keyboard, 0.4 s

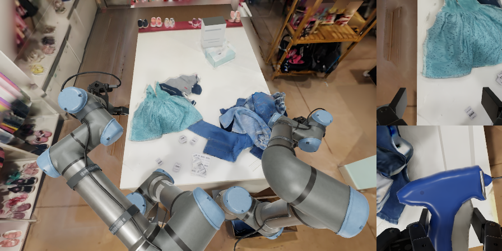R 587 957 419, -1 100 0, 99 1 -16, 53. L -332 669 454, 0 89 45, 100 -2 5, 87. Camera 1069, 0 86 50, 100 0 0

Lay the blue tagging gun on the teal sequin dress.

R> a54 r56 s9 q14 x39
